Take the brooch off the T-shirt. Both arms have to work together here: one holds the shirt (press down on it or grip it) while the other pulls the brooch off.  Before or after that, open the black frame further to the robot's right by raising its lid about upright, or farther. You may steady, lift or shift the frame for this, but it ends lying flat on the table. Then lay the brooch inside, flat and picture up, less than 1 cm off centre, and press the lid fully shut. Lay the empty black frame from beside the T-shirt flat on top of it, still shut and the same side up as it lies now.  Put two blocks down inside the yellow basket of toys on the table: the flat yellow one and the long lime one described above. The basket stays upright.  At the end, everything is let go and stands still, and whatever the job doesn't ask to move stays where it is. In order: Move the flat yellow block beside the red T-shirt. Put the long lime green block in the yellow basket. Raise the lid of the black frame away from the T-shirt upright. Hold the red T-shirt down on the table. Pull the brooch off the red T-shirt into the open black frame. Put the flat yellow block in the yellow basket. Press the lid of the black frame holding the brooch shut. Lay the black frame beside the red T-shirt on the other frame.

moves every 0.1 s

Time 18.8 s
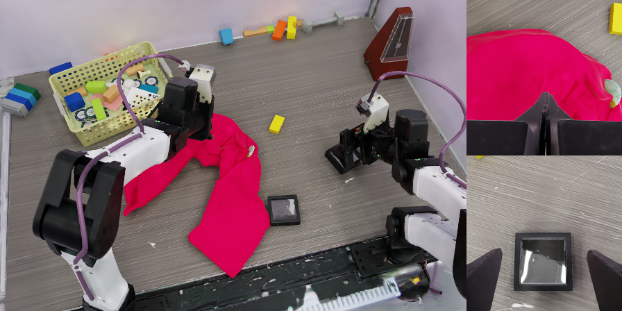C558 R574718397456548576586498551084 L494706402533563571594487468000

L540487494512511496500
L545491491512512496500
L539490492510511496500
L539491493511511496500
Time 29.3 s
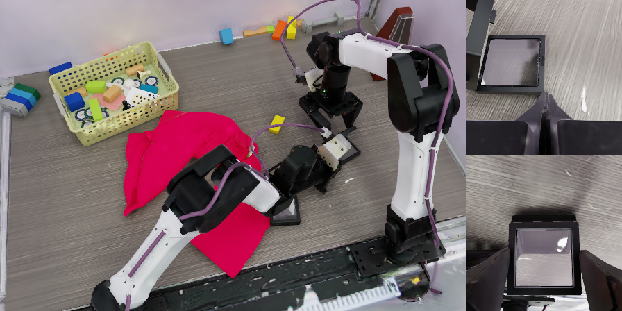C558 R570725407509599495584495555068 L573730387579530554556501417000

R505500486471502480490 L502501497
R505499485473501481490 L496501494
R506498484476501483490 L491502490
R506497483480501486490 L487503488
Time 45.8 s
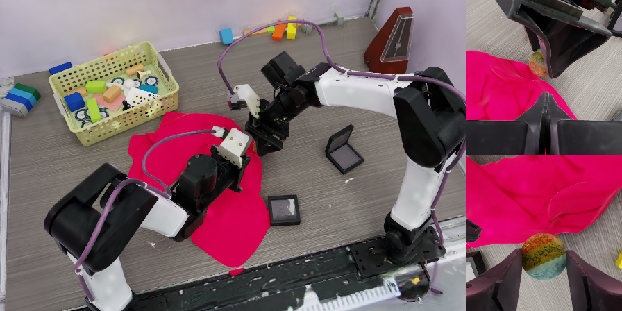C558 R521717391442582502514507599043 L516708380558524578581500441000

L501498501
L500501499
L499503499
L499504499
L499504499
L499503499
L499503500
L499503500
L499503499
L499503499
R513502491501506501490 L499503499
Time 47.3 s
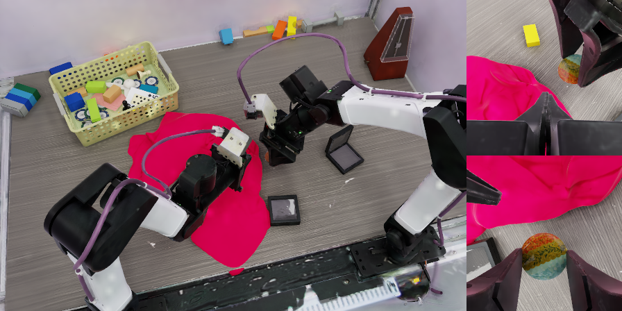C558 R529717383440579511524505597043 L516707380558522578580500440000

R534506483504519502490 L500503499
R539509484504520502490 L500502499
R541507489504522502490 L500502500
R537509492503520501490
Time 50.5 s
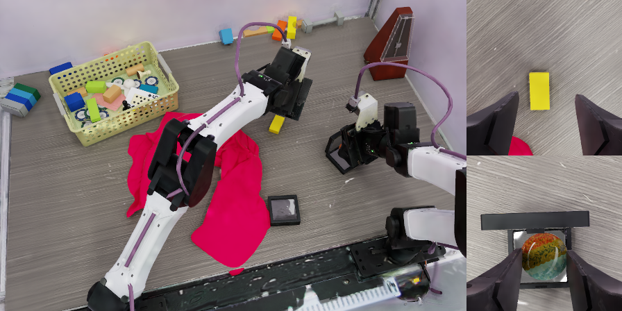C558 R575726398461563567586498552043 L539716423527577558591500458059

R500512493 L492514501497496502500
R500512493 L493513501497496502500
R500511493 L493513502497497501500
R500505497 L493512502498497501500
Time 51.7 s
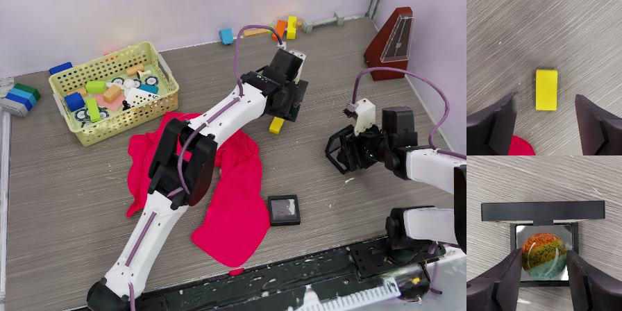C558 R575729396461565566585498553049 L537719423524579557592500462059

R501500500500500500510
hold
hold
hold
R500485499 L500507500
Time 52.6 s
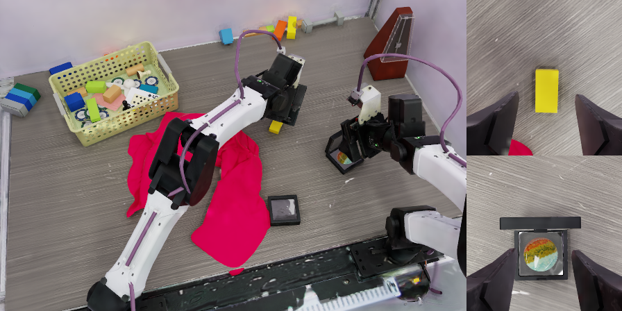C558 R575717397461562568584495553054 L537723423523579556592500462059

R500469495493499498500 L501521502
R498461495492499498500 L501522503
R490463510496500499500 L502517502
R483475520497500499500 L502511502
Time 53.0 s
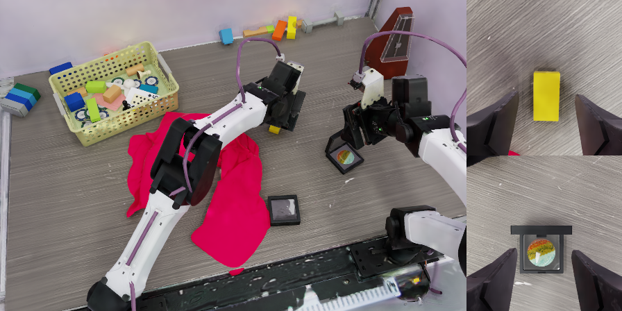C558 R573707399460564565583496556054 L537729423523580556592501462059

R479489527496501499500 L501505502
R480499532496504500500 L501501502
R483497536500506501500 L501502502
R485492537504506502500 L500502501
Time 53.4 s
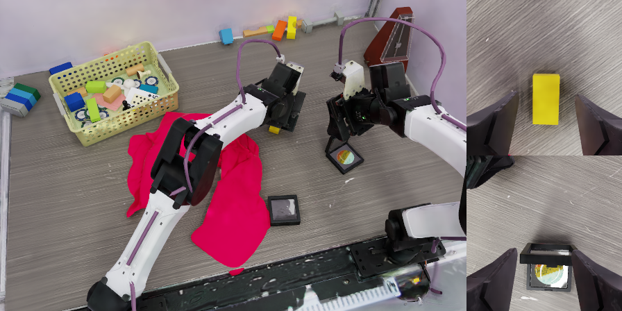C558 R567710403459570558581499558054 L537729423523579556592500462059

R488489533505506502500
R494492524506505502500
R499494516506505502500 L501497501
R502497511505504502500 L501496501
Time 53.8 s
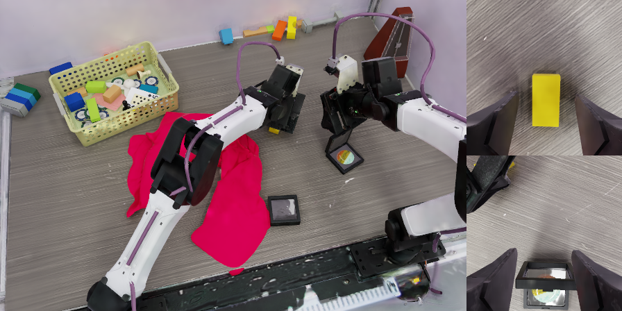C558 R564711409460568561582497557054 L537730423523579557592500462059

R503502506503504501500 L501496501
R504507501501504501500 L500497500
R503508500500504500500 L500497500
R504507501500504501500 L500497500
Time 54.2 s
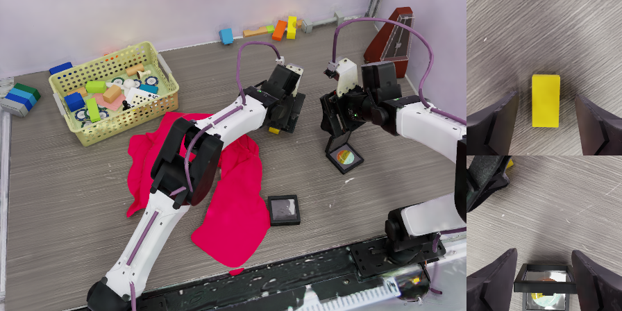C558 R564713409459567562582497557054 L537730423523579557592500462059

R504506501501504501500 L500497500
R504504502501503501500 L500497500
R503502502500503501500 L500497500
R503498504501503501500 L500497500
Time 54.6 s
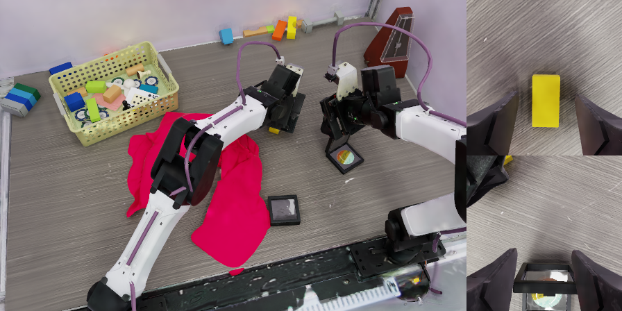C558 R565715408460567562582497557054 L537730423523579557592500461059

R503498505501503501500 L500497500
R503498504501503501500 L500497500
R503498504500503501500 L500498500
R503499503500503500500 L500498500
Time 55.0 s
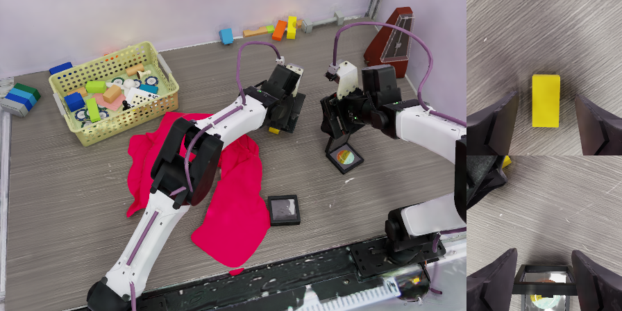C558 R565715409460567563582497556054 L537730423523579557592500461059

R502499502 L500498500
R501499502 L500498500
L500498500
L500498500
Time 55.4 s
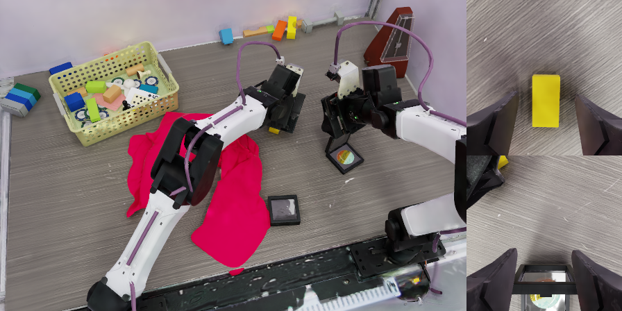C558 R565715409461567563584497555054 L537730423523579557592500461059

L500498500
L500498500
L500498500
L500498500
R499498500 L500498500
R499498501 L500498500
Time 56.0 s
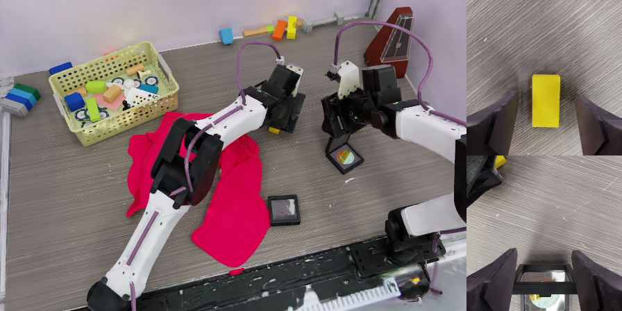C558 R566715409462567563584497554054 L537730423523579557592500461059

R499498501 L500498500500501500460
R499498501 L500498500500501500460
R499498500 L500498500500500500465
R499498501 L500498500500500500487
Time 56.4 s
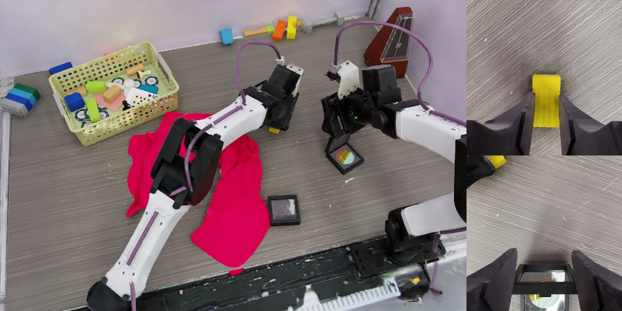C558 R566715409462567563584497554054 L537730423523579557592501461025

L500498500500500500488
L500498500500500500488
R503501496 L497483500
R506504491 L495469500
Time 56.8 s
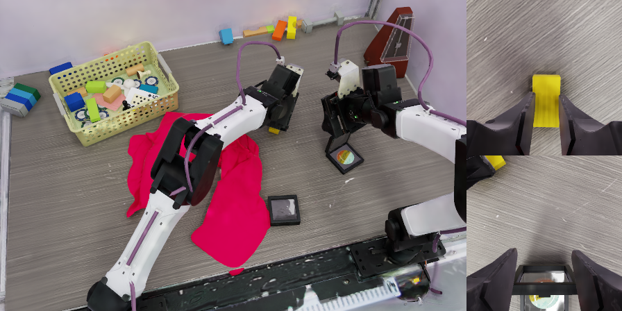C558 R566714410461567564584497554054 L537730423523579557592501461025

R508507486 L493455500
R508507486 L495456503
R510510482 L484458504502497498490
R510511481 L472466502502495499490
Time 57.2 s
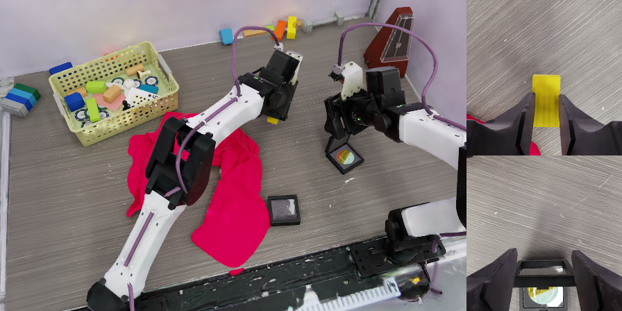C558 R567714408462566565585496553054 L534718423523578558593501462025

R512513477 L462474500500492500490
R509512480498498500500 L468486499499494501490
R508513480497497500500 L467490500499493500490
R508517478496497500500 L465494499499493501490
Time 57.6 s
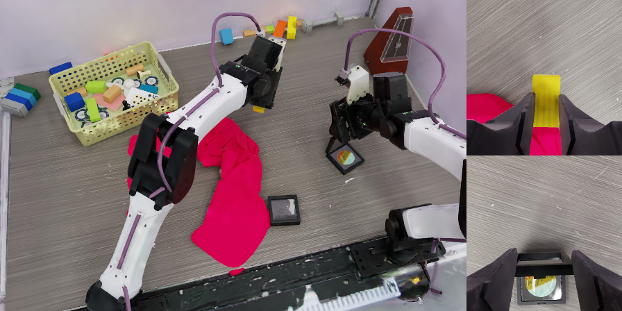C558 R570714406463564567585496552054 L525710425521577560594500467025

R510520474496497499500 L459496497499492501490
R508518476496497499500 L468493501500493500490
R507518477496496499500 L467488504502492499490
R507519478496496500500 L466485506503492499490
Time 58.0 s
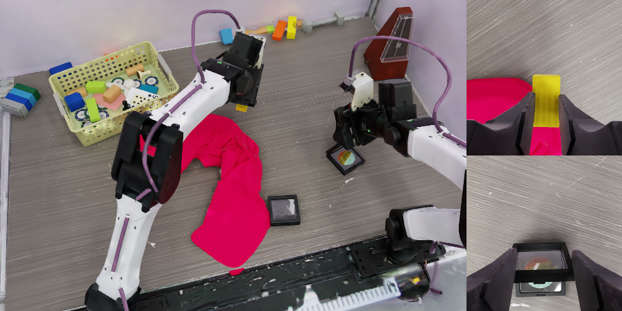C558 R572716403463565567585496552054 L513707423516579560596501474025

R509524476496497500500 L460488503502491500490
R506521478496497500500 L468490504503492500490
R504520480497496500500 L466490507503492500490
R503520482498496500500 L465491507503492500490
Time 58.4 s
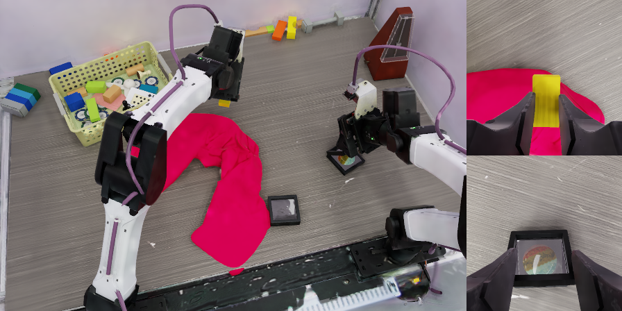C558 R575720399463566565585497552054 L502703424511578562598501480025

R505524481498497500500 L460492508503491500490
R504519484499497500500 L467494508502492500490
R503517488500497500500 L466493510503492500490
R501518490501497501500 L465493511503492500490
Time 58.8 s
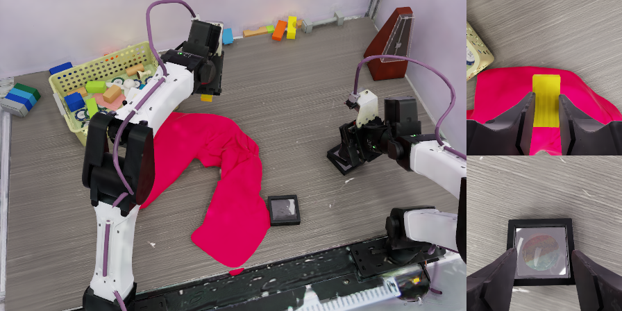C558 R576723396463567564585497552054 L492700425507577563599501488025

R501522489500497501500 L460493511503491500490
R501520489500497501500 L467495509502493500490
R500515491499497500500 L465497511502493500490
R499510493500497500500 L465499512502493501490
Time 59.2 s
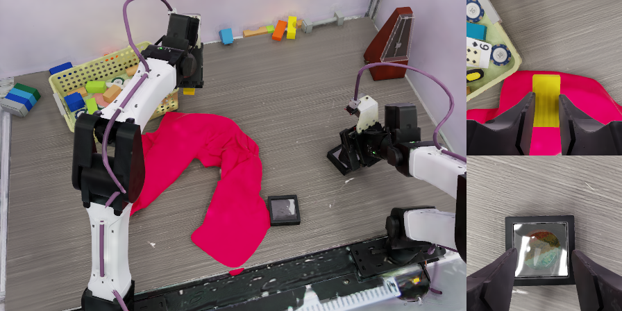C558 R577727395463567565585497552054 L480697428502576565600501497025

R499509493499497500500 L461499514502492501490
R499509492499497500500 L468499513502494500490
R499510491498497500500 L467498516502493500490
R499509492498497500500 L467498520503493500490
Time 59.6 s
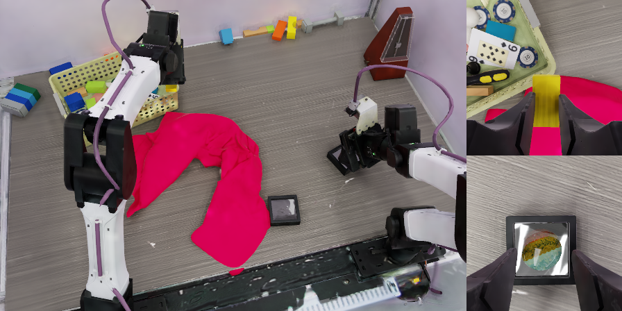C558 R576727395462566565585497553054 L468696431496575566600501504025

R499506494 L463498524503493500490
R500506494 L470504520502494500490
R501506494 L468513520499494501490
R501506494 L468522520497494501490
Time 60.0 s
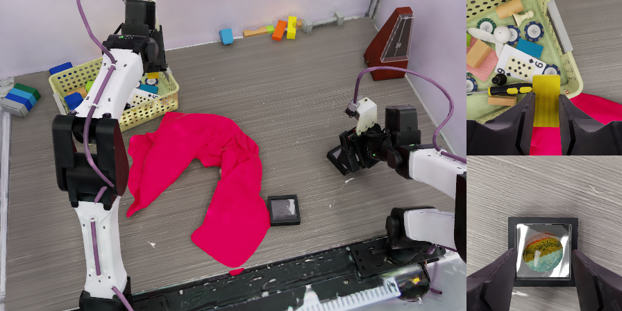C558 R576727395460565565584496555054 L457691436492571569599500512025

R501506494 L466523523497493501490
R502505495497501500500 L470523519497494500490
R502506495497501500500 L472522515497494500490
R501505495 L478520514497496500490
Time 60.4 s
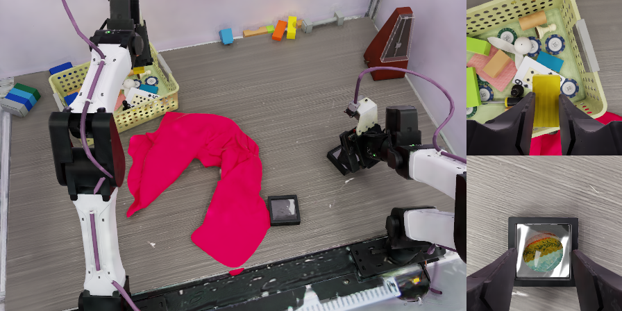C558 R576727395460565565584497555054 L448692440487571569598500519025

R501505495 L482519514498496500490
R501505495497501499500 L484520514498497500490
R501505495 L485522511497497500490
R501505495 L487522511497497500490
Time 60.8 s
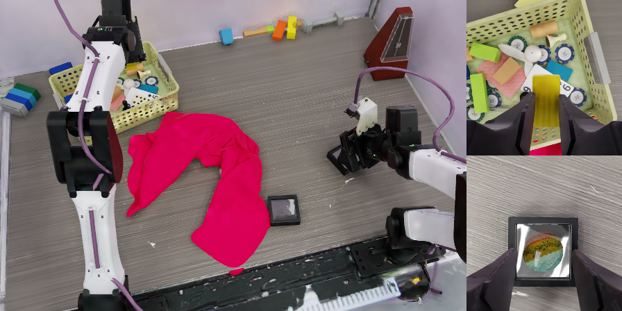C558 R576727395460565565584497555054 L443691443485570570598500522025

R502505495 L489521510497498500490
R502505495 L490521509497498500490
R502505496 L490521509496498500490
R501504496 L489522509496498500490
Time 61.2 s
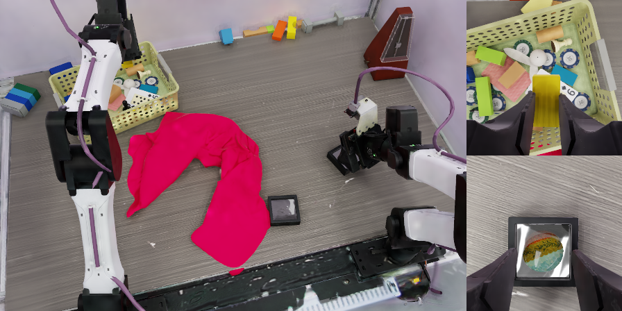C558 R576727395460565565584497555054 L440691444483570570597500523025

R501503497 L491522508496498500490
R502503497 L494524505496498500490
R502503497 L497524505496499500490
R502503497 L499523505497499500490
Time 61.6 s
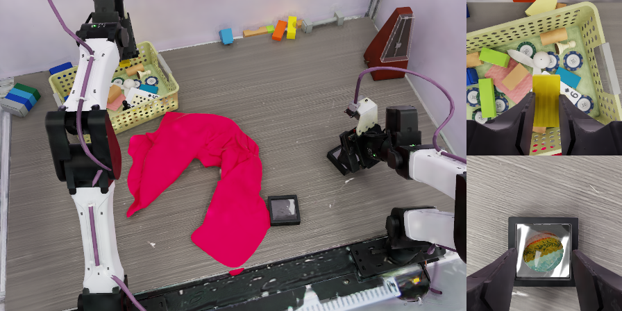C558 R576727395460565565584497555054 L439691445483570569597500524025

R501503497 L499523506497500500490
R501503497 L499523506497500500490
R502503497 L499521505497500499490
R502503497 L499514504
